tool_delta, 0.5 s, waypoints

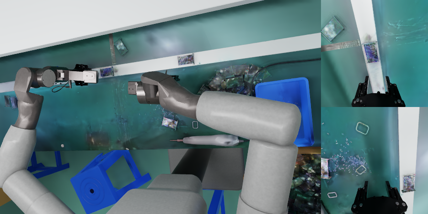R -218 845 -25, 0 100 2, 5 -2 100, 46. L -616 830 22, 0 100 1, -6 1 -100, 46. Camera 895, -32 94 -12, 95 32 0

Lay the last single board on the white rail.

R529357502502501521501 L486504500500499500501
